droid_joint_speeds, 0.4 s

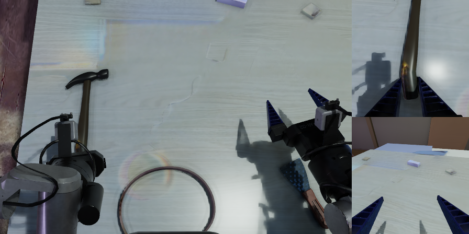R joints 4 -37 -30 -137 -60 56 -95, 439 -312 192, 93 27 -25, 28 -96 1, 103. L joints -68 67 -62 -147 50 97 -12, 338 171 65, 55 6 -84, 12 -99 0, 32. Camera 146 -5 902, 33 -6 -94, -1 -100 6

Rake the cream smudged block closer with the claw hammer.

[0.00, 0.00, 0.00, 0.00, 0.00, 0.00, 0.00, 0.00, -0.04, 0.00, 0.02, 0.01, 0.05, 0.01, 0.00, 1.00]
